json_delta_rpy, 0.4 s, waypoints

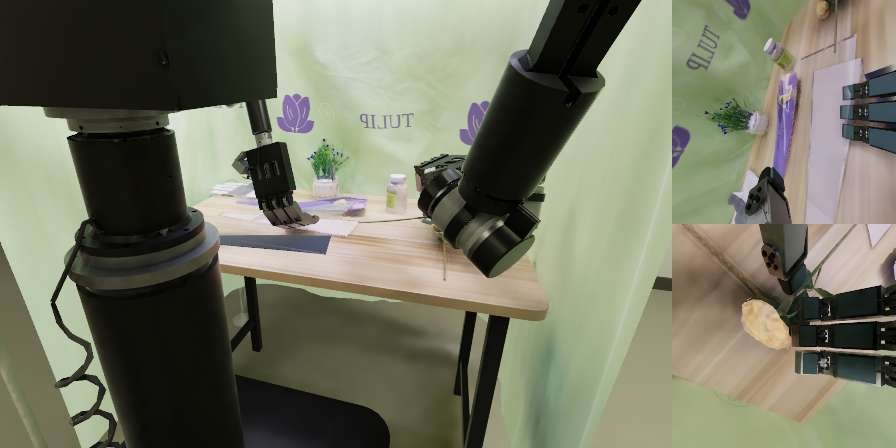R 548 -322 65, -1 -22 -97, -100 1 0, 9, tips -111 -72 125, -88 -85 116, -63 -101 117, -43 -121 111. L 535 102 103, 96 0 -27, -16 -81 -56, 114, tips -111 41 144, -161 174 130, -134 194 129, -109 215 122. Camera -374 -331 408, 88 27 -38, 29 -96 0

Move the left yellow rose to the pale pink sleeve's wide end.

{"right": {"position": {"x": 13.3, "y": 25.8, "z": -2.5}, "rotation": {"roll": 0.0, "pitch": 0.0, "yaw": 0.1}, "grip": 0.07, "index": {"index_x": 0.1, "index_y": 0.0, "index_z": 0.5}, "ring": {"ring_x": 0.3, "ring_y": 0.4, "ring_z": -0.2}}, "left": {"position": {"x": 0.1, "y": -0.1, "z": 0.1}, "thumb": {"thumb_x": -0.1, "thumb_y": 0.2, "thumb_z": -0.1}, "index": {"index_x": 0.2, "index_y": -0.1, "index_z": 0.5}, "ring": {"ring_x": 0.0, "ring_y": 0.1, "ring_z": 0.2}}}
